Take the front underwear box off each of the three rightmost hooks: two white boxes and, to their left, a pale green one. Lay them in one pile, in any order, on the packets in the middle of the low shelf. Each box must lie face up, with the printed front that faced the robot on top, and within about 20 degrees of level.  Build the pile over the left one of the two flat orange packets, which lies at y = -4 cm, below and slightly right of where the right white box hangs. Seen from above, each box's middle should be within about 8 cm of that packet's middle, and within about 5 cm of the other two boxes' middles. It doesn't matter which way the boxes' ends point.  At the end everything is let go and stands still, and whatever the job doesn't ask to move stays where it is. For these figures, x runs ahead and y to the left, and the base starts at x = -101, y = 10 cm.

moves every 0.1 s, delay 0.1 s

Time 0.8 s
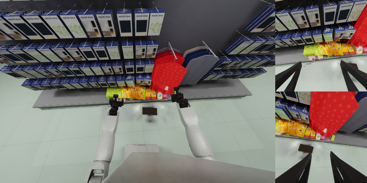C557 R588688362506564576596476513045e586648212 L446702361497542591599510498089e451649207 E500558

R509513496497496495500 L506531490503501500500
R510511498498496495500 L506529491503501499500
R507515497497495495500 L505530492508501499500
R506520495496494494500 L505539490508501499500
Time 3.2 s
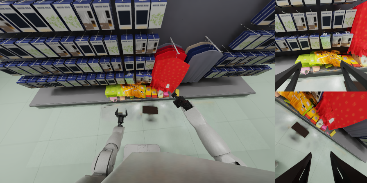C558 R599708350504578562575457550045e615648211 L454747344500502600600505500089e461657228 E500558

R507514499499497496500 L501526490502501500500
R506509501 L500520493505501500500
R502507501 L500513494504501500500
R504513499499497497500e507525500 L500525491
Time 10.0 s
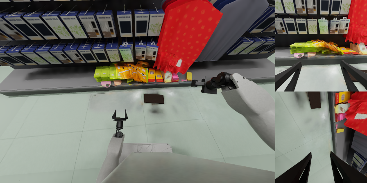C558 R616627333517590540517457589045e656606220 L461696320500486599600500500089e460645174 E500558

L501502500
L501502500
hold
R500502500
R500502500
R500502500 L500502500
R500502500
R500502500 B504502500
R500502500 L500502500 B508504500
R500502500 B513507500
R500502500 L500502500 B516509500
R500502500 L500502500 B517510500
R500502500 L500502500 B518510500
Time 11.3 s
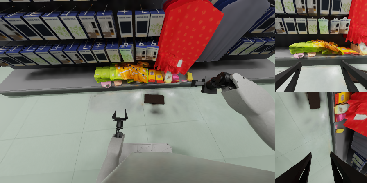C558 R612628337517590540516457589045e652607223 L458697323499486599600500501089e457647177 E500558

R500502500 L500502500 B518510500
L500502500 B518510500
R500502500 B518510500
L499502500 B518510500
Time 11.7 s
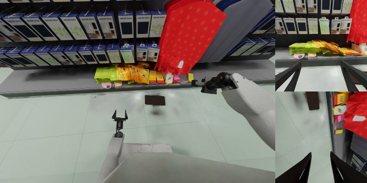C558 R614630337517590540517457589045e654609223 L459699323500486599600500500089e459649178 E500558

L499502500 B518510500
R500502500 B517510500
B517510500
R500502500 B517510500
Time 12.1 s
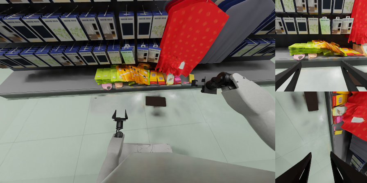C558 R615628342516590541514457589045e657607229 L460698325497486599600500503089e463647179 E500558

B518510500
B518510500
B518510500
R500502500 B518510500
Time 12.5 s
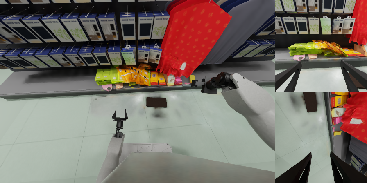C558 R613628337517590540516457589045e653606223 L458697323499486599600500501089e457646177 E500558

R500502500 B518510500
B518510500
R500502500 B518510500
R500502500 B517510500
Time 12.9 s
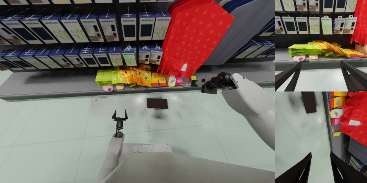C558 R612627340517590540517457589045e651606226 L457696327500486599600500500089e456645181 E500558

R500502500 B517509500
B517509500
R500502500 B518509500
R500502500 B518510500
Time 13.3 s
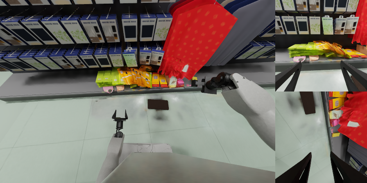C558 R614629338517590540516457589045e654608224 L459699324499486599600500501089e458648179 E500558

R500502500 B518510500
B518510500
R500502500 B518510500
R500502500 B518510500
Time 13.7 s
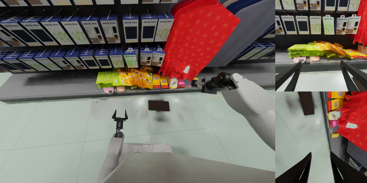C558 R609627336517590540516457589045e649606223 L454696322499486599600500501089e454645176 E500558

R500502500 B517510500
R500502500 B517510500
R500502500 L500502500 B517510500
R500502500 B518510500
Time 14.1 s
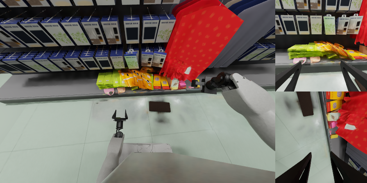C558 R613630337517590540516457589045e653609224 L458699323499486599600500501089e458648177 E500558

R500502500 B518510500
R500502500 B518510500
R500502500 L500502500 B518510500
R500502500 B518510500
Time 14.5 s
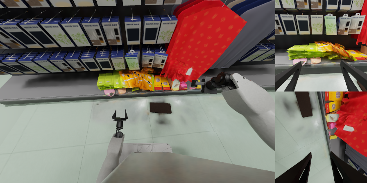C557 R616631340517590540517457589045e656610226 L462700326500486599600500500089e461650180 E500558

R500502500 L500502500 B518510500
R500502500 L500502500 B518510500
R500502500 L500502500 B517510500
R500502500 B517510500
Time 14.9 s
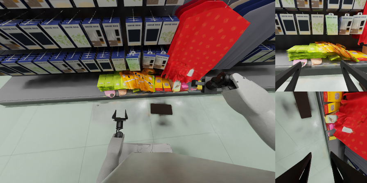C557 R612631341517590540517457589045e652609227 L457700327500486599600500500089e456649182 E500558

R500502500 L500502500 B517510500
R500502500 B518510500
L500502500 B518510500
B518510500
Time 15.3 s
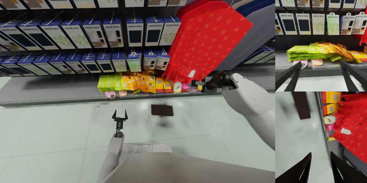C557 R614627338517590540517457589045e653606224 L460696326501486599600500499089e457646180 E500558

B518510500
R500502500 L500502500 B518510500
L500502500 B518510500
B518510500
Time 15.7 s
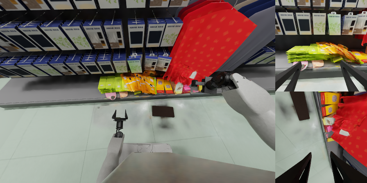C559 R616630337516590540516457589045e657609224 L462699322499486599600500501089e462648176 E500558

R500502500 B517510500
L500502500 B517510500
R500502500 B517510500
R500502500 L500502500 B518509500
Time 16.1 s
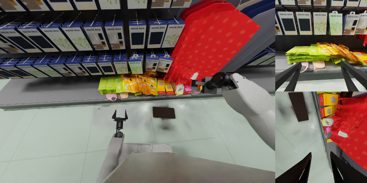C557 R612629343517590540517457589045e652608229 L457698330500486599600500500089e456647184 E500558

L500502500 B518509500
R500502500 L501502500 B518510500
L500502500 B518510500
B517510500
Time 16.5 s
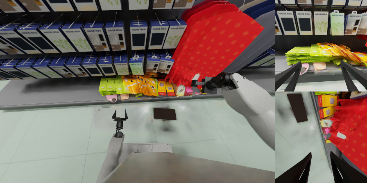C558 R614630337517590540516457589045e654609224 L459699323499486599600500501089e459649177 E500558

L500502500 B518510500
B518510500
L500502500 B518510500
R500502500 L500502500 B518510500
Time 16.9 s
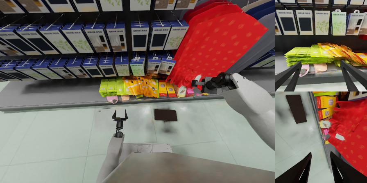C558 R614624340517590540516457589045e654603227 L459694326499486599600500501089e459643180 E500558

R500502500 B517510500
R500502500 L500502500 B517510500
R500502500 B517510500
R500502500 B518510500
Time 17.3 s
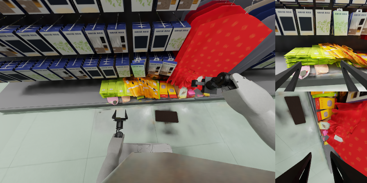C557 R614628342517590540517457589045e654607228 L460697328500486599600500500089e459646183 E500558

L500502500 B518510500
B518510500
R500502500 L500502500 B518510500
R500502500 L500502500 B518510500
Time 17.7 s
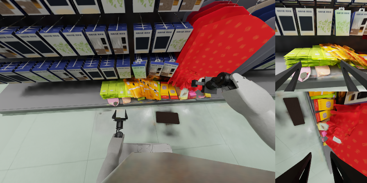C558 R616630336517590540516457589045e656609223 L461699322499486599600500501089e461649176 E500558

R500502500 L500502500 B518510500
R500502499 L500502500 B518510500
R500502499 L500502500 B517510500
L500502500 B517510500
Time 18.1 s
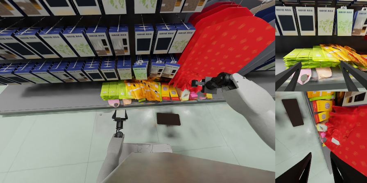C558 R615629340517590540516457589045e656608226 L460698325499486599600500501089e461648179 E500558

R500502500 B517510500
L500502500 B518510500
L500502499 B518510500
L500502500 B518510500
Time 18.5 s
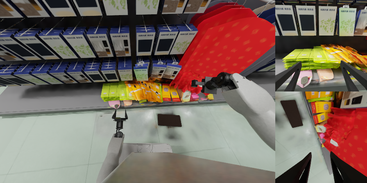C558 R614628339517590540517457589045e654607225 L460698325500486599600500500089e459647179 E500558

B518510500
L500502500 B518509500
L500502500 B518509500
L500502500 B518510500
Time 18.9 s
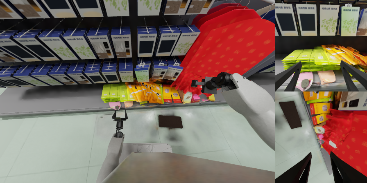C558 R613628339517590540516457589045e653607225 L458697325499486599600500501089e458646179 E500558

R500502500 B517510500
L500502499 B517510500
R500502500 B517510500
B518510500
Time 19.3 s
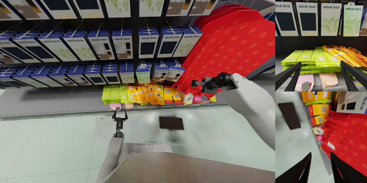C558 R615628341517590540516457589045e655607227 L460697326499486599600500501089e460647180 E500558

R500502500 L500502500 B518510500
R500502500 L500502500 B518510500
R500502500 B518510500
R500502500 L500502500 B518510500
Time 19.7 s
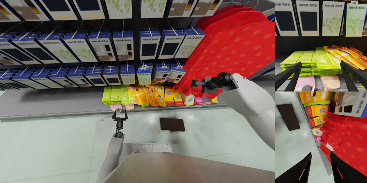C558 R612629339517590540516457589045e652608225 L457698325499486599600500501089e456648179 E500558

L500502500 B518510500
R500502500 L500502500 B517510500
L500502500 B517510500
R500502500 L500502500 B517510500
